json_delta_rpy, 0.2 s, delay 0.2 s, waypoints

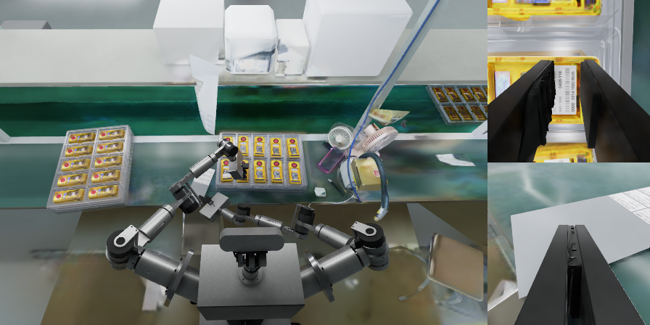R 405 235 20, 58 71 -40, 77 -64 -1, 0. L 514 2 87, -2 -34 -94, -100 3 1, 19. Camera -180 31 1315, 53 -2 -85, -2 -100 1

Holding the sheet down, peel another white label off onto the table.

{"right": {"position": {"x": -0.2, "y": -1.1, "z": 0.1}, "rotation": {"roll": -0.2, "pitch": 0.8, "yaw": -0.5}}, "left": {"position": {"x": 2.2, "y": -0.8, "z": 13.1}, "rotation": {"roll": -0.3, "pitch": -0.6, "yaw": -0.3}, "grip": 0.42}}
